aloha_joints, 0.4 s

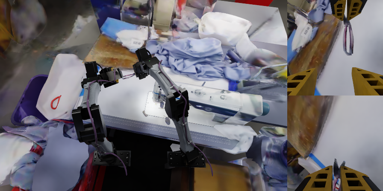R joints 28 136 130 -53 -9 92, 501 86 223, 36 37 -85, -78 -37 -50, 6. L joints 13 98 71 -22 38 78, 448 211 265, 65 -48 -59, -76 -35 -54, 47. Camera -84 41 1045, 46 0 -89, 2 -100 1
[0.230, 1.712, 1.240, -0.381, 0.669, 1.355, 0.50, 0.489, 2.382, 2.265, -0.927, -0.158, 1.608, 0.07]

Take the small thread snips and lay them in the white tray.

[0.224, 1.676, 1.241, -0.371, 0.704, 1.379, 0.51, 0.499, 2.330, 2.260, -0.881, -0.169, 1.653, 0.00]
